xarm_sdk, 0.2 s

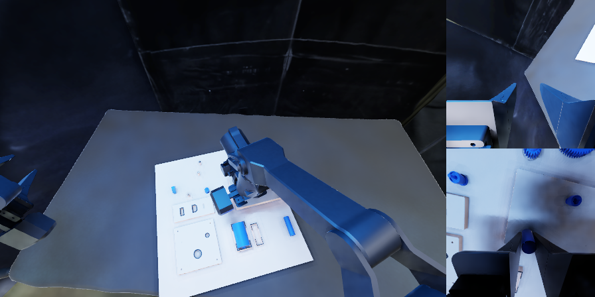R 370 -49 37, 8 4 -100, 47 -88 0, 12. L 301 335 304, 91 14 -39, -27 -50 -82, 33. Camera 173 -18 561, 57 7 -82, 6 -100 -4
right.set_servo_cartesian([370.1, -48.7, 37.3, 179.9, -5.3, 28.1])
right.set_gripper_position(120)
left.set_servo_cartesian([301.1, 335.5, 304.4, -115.2, -24.7, -70.2])
left.set_gripper_position(322)

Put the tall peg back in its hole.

right.set_servo_cartesian([370.0, -48.8, 38.1, 179.8, -5.2, 28.0])
right.set_gripper_position(298)
left.set_servo_cartesian([301.1, 335.5, 304.1, -115.3, -24.7, -70.2])
left.set_gripper_position(338)
